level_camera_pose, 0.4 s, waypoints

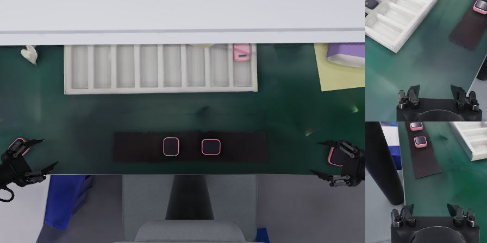R 325 915 -137, -61 78 11, 18 0 98, 72. L -365 908 -125, 40 88 25, 53 0 -85, 67. Camera 967, -2 100 -5, 100 2 0
R581729216439578511518500598072 L409727219540588525553500415067

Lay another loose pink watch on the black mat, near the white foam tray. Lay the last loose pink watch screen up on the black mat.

R606729214440579516526500597073 L379728217534588532568500427067
